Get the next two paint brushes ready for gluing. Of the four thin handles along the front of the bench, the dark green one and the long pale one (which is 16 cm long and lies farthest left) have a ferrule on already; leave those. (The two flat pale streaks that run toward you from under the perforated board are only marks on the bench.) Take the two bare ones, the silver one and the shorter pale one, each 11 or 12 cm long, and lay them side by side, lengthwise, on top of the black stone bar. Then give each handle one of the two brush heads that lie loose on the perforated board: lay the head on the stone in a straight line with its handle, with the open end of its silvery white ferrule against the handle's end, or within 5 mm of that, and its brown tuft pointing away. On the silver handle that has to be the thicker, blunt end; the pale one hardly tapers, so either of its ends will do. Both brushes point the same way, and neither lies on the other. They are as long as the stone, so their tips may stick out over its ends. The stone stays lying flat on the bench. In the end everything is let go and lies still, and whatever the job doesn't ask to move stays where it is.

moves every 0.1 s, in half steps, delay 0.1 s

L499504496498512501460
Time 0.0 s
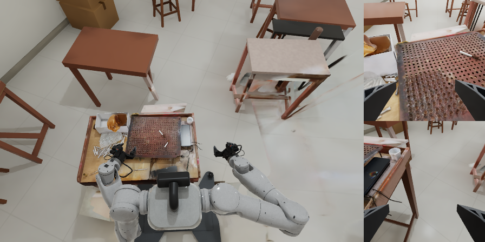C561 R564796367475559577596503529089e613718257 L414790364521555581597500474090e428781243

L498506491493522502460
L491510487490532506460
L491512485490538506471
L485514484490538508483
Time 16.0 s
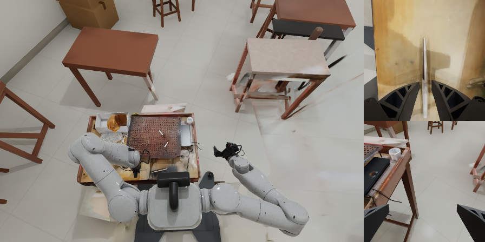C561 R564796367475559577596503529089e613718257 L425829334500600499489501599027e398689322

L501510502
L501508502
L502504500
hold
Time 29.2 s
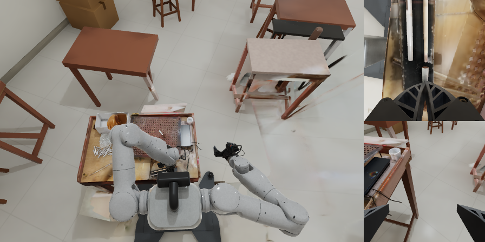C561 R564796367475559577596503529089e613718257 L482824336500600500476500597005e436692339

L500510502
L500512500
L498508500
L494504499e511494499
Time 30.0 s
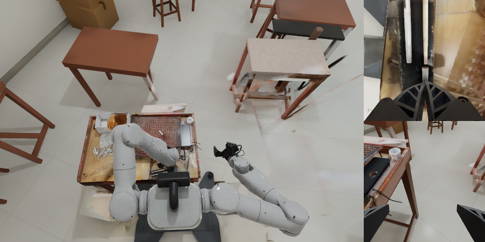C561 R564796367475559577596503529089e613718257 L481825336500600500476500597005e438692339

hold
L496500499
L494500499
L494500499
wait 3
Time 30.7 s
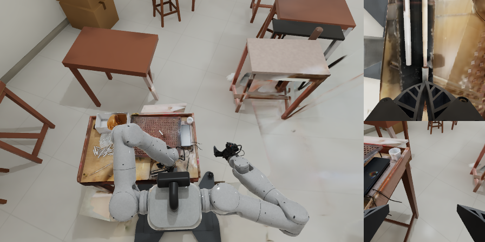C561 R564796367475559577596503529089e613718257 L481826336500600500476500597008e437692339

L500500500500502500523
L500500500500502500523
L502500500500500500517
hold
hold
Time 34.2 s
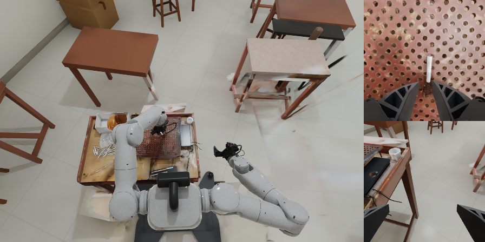C561 R564796367475559577596503529089e613718257 L463810396500600500574500567027e439693339

L493504511
L494504509500504502500
L494504509498506500500
L494504509
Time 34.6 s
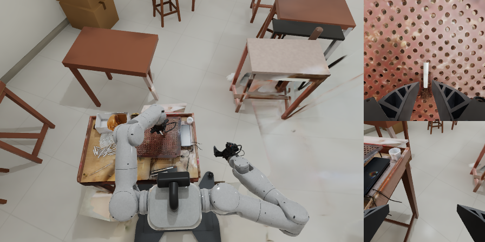C561 R564796367475559577596503529089e613718257 L462811398501600500576500565027e439695340

L494504507500504502500
L495504503
hold
L496502499
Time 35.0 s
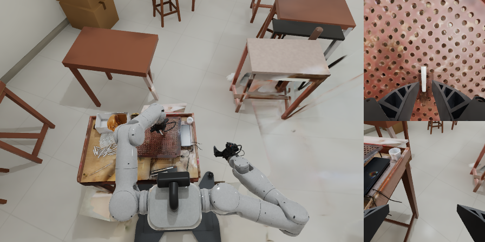C561 R564796367475559577596503529089e613718257 L462811399500600500577500564027e440696340

L496500499
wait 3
L501510496
L503516495
L506520493500498500500
L505516495
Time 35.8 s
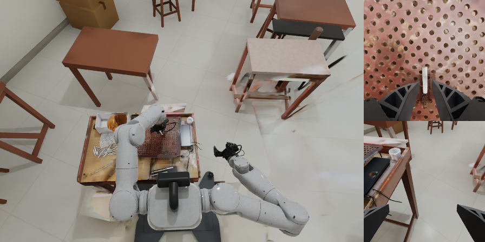C561 R564796367475559577596503529089e613718257 L462813398500600500577500564027e440697341

L503510495
L502510499
L502510500
L502512500
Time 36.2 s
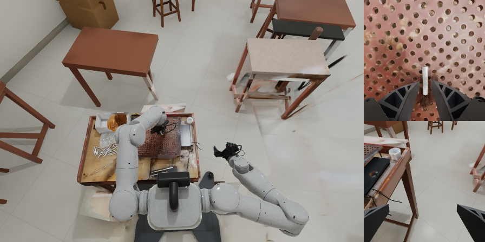C561 R564796367475559577596503529089e613718257 L462816398500600500577500564027e440698341

L502512500
L500508500
hold
Le511498499
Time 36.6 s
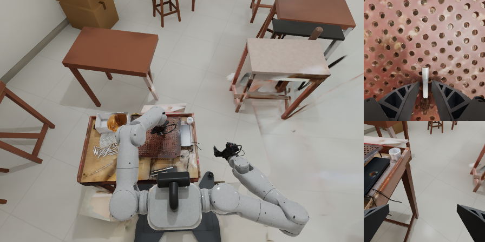C561 R564796367475559577596503529089e613718257 L462817397500600500577500564027e441699341

Le511498499
hold
hold
hold
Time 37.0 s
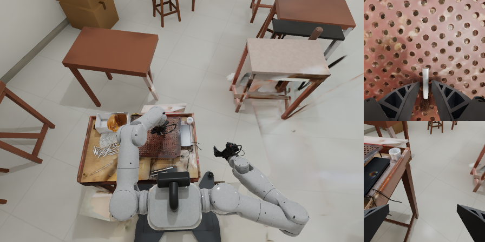C561 R564796367475559577596503529089e613718257 L462817397499600500577501564027e442699341

L502500500500500498472
L502500500500500498472
L498500500500500500485
L498500500500500500495
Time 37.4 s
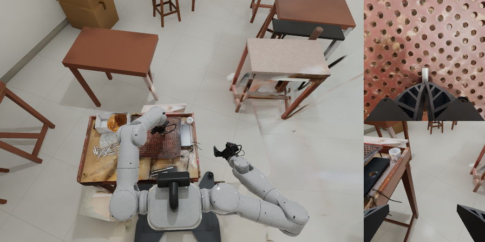C561 R564796367475559577596503529089e613718257 L462817398500600500577500564005e442699341

L500500500500500500495
L502500500500500500495
L501490496
L501480494
L508466477500488500495
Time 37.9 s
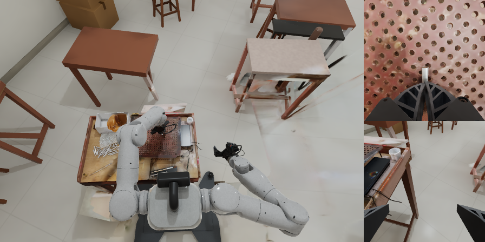C561 R564796367475559577596503529089e613718257 L462815397500600500577500564005e441696340

L512458462500476500495
L518464445500472500495
L520474437500472500495
L519482441499476498495
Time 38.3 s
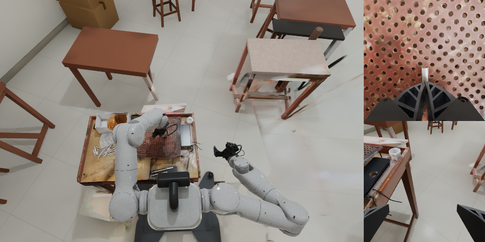C561 R564796367475559577596503529089e613718257 L465810386499600500563500578005e440687337

L519488441500476498495
L520492435500472500495
L520494437498478500495
L519496441500478500495
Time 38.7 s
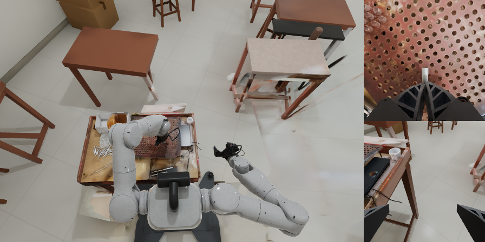C561 R564796367475559577596503529089e613718257 L469808374500600499548501588005e439681334

L520500435500472500495
L522502437500476498495
L519506439500476498495
L520508435498472500495e501490494
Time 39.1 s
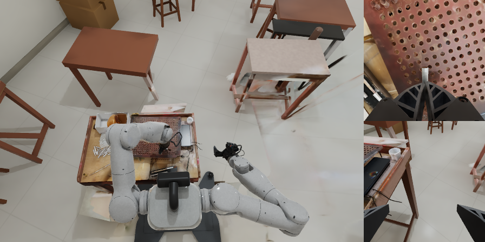C561 R564796367475559577596503529089e613718257 L472809362500600501529499596005e438678332

L519508439498478500495e503494497
L519510441500478500495
L521514433500472500495
L520514437498476500495
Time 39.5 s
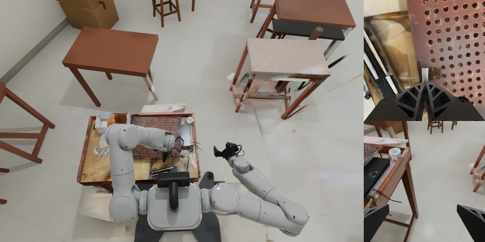C561 R564796367475559577596503529089e613718257 L476811350500600501509499600005e438678332

L520520437498478500495
L519522439498476500495
L516522438496478499495
L510514461498488500495
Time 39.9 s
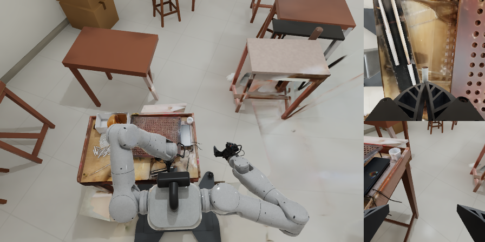C561 R564796367475559577596503529089e613718257 L479815339500600501492499600005e438681334

L509518473498490500495
L509522480500488500495
L508522475498490500495
L506518477498492500495
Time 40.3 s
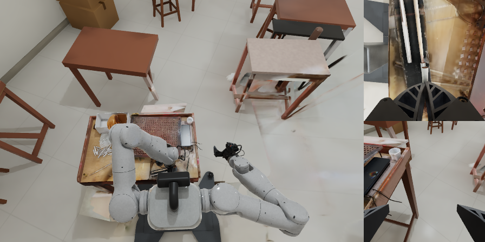C561 R564796367475559577596503529089e613718257 L481819335500600500484500599005e439684335

L504516483498492500495
L505512487
L505510489500496500495
L504508493
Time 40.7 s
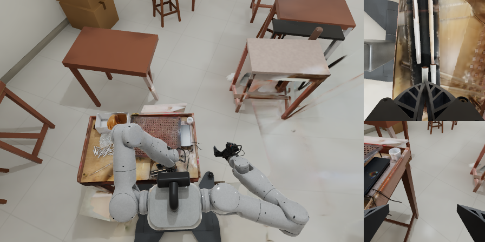C561 R564796367475559577596503529089e613718257 L481821333500600500479500598005e440686337

L505508489500496500495
L505508489498496500495
L505508489498496500495
L503504495
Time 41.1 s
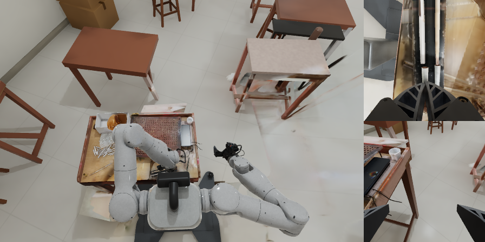C561 R564796367475559577596503529089e613718257 L482822331500600500476500597005e441688337

hold
hold
hold
L504506499500502498495
L506512500
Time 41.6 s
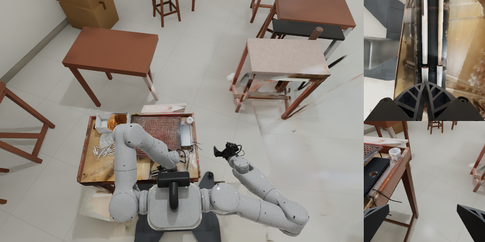C561 R564796367475559577596503529089e613718257 L482823331500600500476500597005e441688337

L502510500500502500495
L500510500
L500510500
L500512500
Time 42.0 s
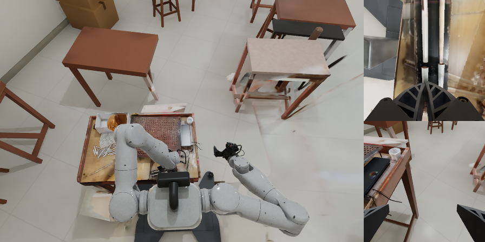C561 R564796367475559577596503529089e613718257 L483825331501600500477500597005e442690338

L496508501
L492504500
L494502500
hold
